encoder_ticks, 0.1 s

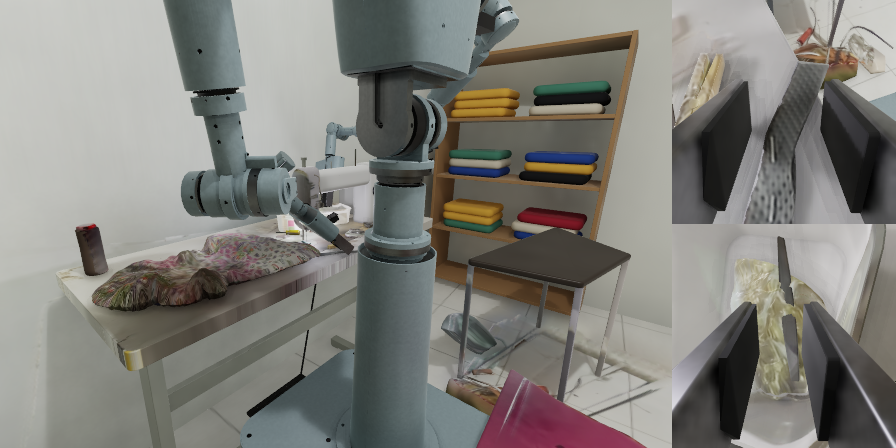R joints 145 -67 -116 -39 52 101 -79, 547 -376 71, -18 31 -93, 95 -18 -25, 22. L joints -93 -100 146 -79 -39 64 65, 255 -136 21, -27 -69 -67, -93 36 0, 38. Camera -337 578 343, 63 -73 -26, -75 -66 0
3694,1288,731,1609,2637,3193,1144,22,993,914,3710,1146,1601,2773,2792,38

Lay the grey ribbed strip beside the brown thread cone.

3694,1288,731,1609,2637,3193,1144,21,991,914,3707,1156,1591,2769,2801,37
